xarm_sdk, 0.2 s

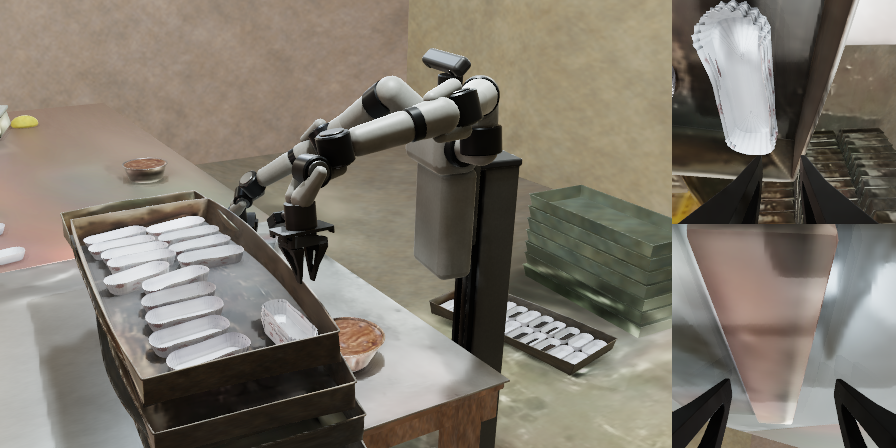R 380 -603 28, -19 -38 -90, 93 -36 -4, 65. L 487 432 352, -3 14 -99, -99 -17 0, 23. Camera 858 1644 914, -31 -89 -34, -94 33 0
right.set_servo_cartesian([379.9, -602.7, 27.8, -177.4, 25.2, 70.2])
right.set_gripper_position(617)
left.set_servo_cartesian([486.9, 431.7, 352.0, 179.8, 8.0, -80.3])
left.set_gripper_position(219)

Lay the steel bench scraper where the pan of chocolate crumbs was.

right.set_servo_cartesian([374.5, -603.6, 22.3, -176.8, 25.4, 70.3])
right.set_gripper_position(570)
left.set_gripper_position(230)
